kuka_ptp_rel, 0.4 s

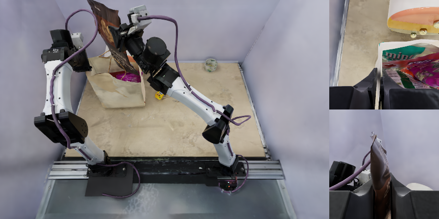R joints 55 121 135 14 13 3, 386 180 537, 69 59 43, 70 -70 -16, 15. L joints 11 101 112 -57 3 0, 440 387 287, 69 9 -72, 17 -98 4, 5. Camera -108 12 857, 48 0 -88, 0 -100 0

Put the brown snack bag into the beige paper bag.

R: PTP_REL {A1 0.01, A2 -0.28, A3 0.05, A4 1.71, A5 0.08, A6 -0.72}
R: GRIP(9.3)
L: PTP_REL {A1 0.04, A2 -0.04, A3 -0.12, A4 0.07, A5 0.01, A6 0.01}
L: GRIP(0.0)
